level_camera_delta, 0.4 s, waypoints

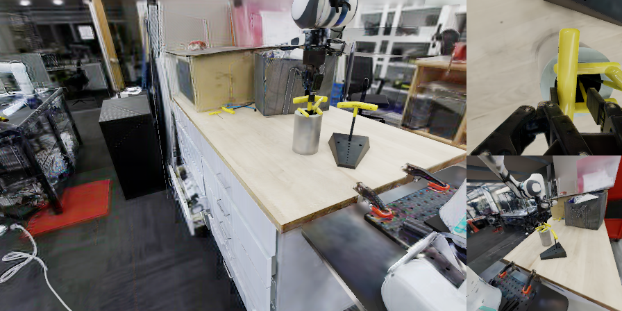R 268 240 854, -2 100 -5, 9 -5 -100, 36. Camera 445, -3 48 88, 100 6 0

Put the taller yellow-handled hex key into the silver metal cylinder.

R500431499500500500499
